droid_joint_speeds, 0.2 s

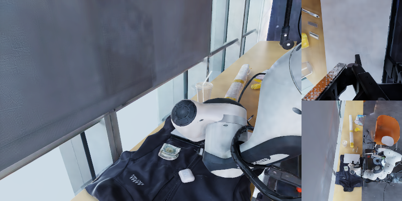R joints 67 79 -50 -108 24 144 13, 554 -5 44, 3 -70 -71, -3 71 -70, 41. Camera 338 604 514, 58 -71 -41, -79 -60 -7

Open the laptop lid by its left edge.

[0.07, -0.16, -0.09, -0.18, -0.02, 0.00, -0.10, 0.54]
